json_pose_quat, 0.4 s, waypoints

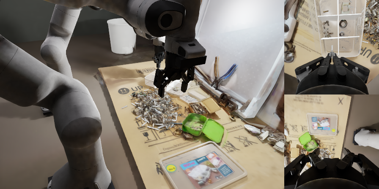R 329 -303 302, -3 1 -100, -100 1 3, 85. L 644 314 112, 1 2 -100, -92 -40 -2, 4. Camera -20 -766 647, 38 76 -53, 90 -44 0
{"right": {"position": [0.329, -0.303, 0.302], "rotation": [0.008, 0.704, -0.710, -0.012], "gripper": 0.085}, "left": {"position": [0.644, 0.314, 0.112], "rotation": [0.010, -0.837, 0.548, 0.000], "gripper": 0.004}}

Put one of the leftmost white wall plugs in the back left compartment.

{"left": {"position": [0.651, 0.309, 0.065], "rotation": [0.002, -0.858, 0.513, 0.001], "gripper": 0.000}}
